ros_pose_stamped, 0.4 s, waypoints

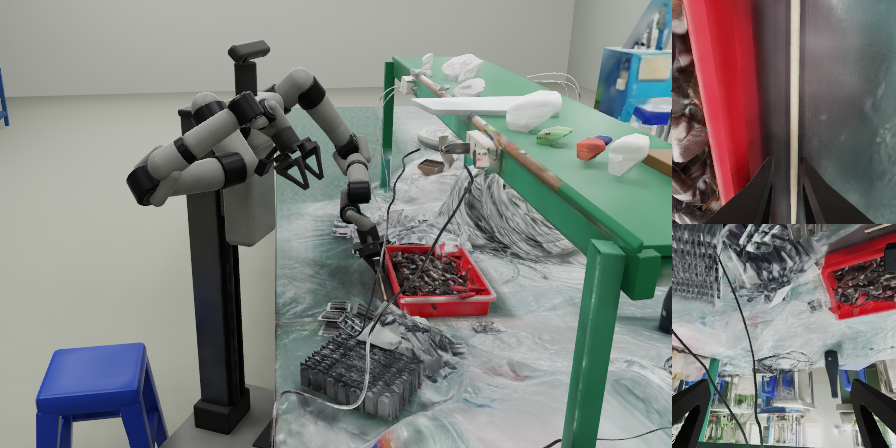R 283 -246 373, 59 0 -81, -2 100 -2, 89. L 371 23 41, 32 1 -95, -88 -37 -30, 17. Camera 900 -1702 840, -34 88 -34, 93 36 0
right_pose: {position: {x: 0.2827, y: -0.2461, z: 0.3730}, orientation: {x: -0.011, y: 0.951, z: -0.005, w: 0.308}}
right_gripper: {position: 0.0895}
left_pose: {position: {x: 0.3708, y: 0.0233, z: 0.0415}, orientation: {x: -0.817, y: 0.554, z: -0.131, w: 0.094}}
left_gripper: {position: 0.0167}

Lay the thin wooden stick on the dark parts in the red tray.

left_pose: {position: {x: 0.3772, y: 0.0216, z: 0.0137}, orientation: {x: -0.821, y: 0.547, z: -0.133, w: 0.098}}
left_gripper: {position: 0.0180}
